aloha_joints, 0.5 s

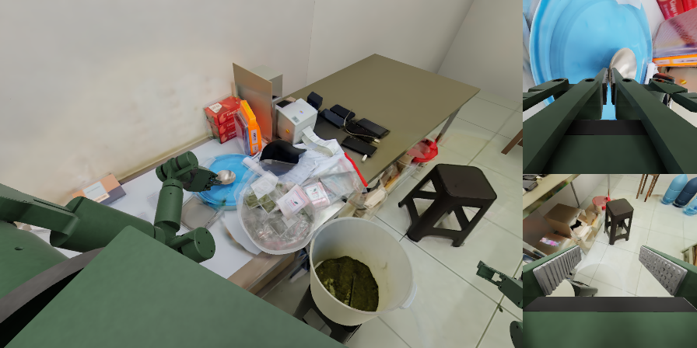R joints 111 -88 74 76 -9 -51 -158, 666 -432 141, 74 -2 -67, -3 -100 0, 85. L joints -113 -108 49 -83 3 58 -39, 630 548 74, 63 1 -78, 77 -15 62, 4. Torso joints 349. Base. Head 26 48. Camera 104 27 888, 59 34 -73, 47 -88 -3
[-1.965, -1.888, 0.850, -1.445, 0.054, 1.015, -0.675, 0.05, 1.937, -1.541, 1.290, 1.331, -0.151, -0.887, -2.759, 1.00, 0.349, 0.000, 0.000, 0.000, 0.454, 0.836]

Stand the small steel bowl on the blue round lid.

[-1.958, -1.878, 0.852, -1.411, 0.041, 0.981, -0.674, 0.00, 1.937, -1.541, 1.290, 1.331, -0.151, -0.887, -2.759, 1.00, 0.349, 0.000, 0.000, 0.000, 0.453, 0.835]
